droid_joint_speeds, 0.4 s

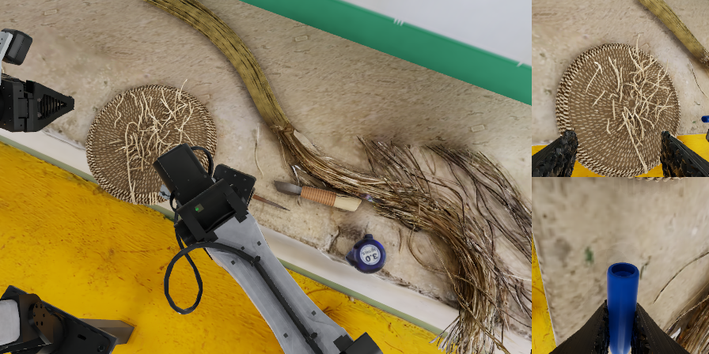R joints 60 148 132 -56 25 -35, 341 135 28, 50 3 -87, 87 0 50, 14. L joints 36 83 67 -50 38 21, 320 420 174, 61 -32 -72, -4 -92 38, 55. Camera 153 2 749, 30 13 -94, 40 -92 0

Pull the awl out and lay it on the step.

[0.00, 0.00, -0.01, 0.00, 0.00, 0.00, 1.00, 0.00, 0.00, 0.00, 0.00, 0.00, 0.00, 0.41]
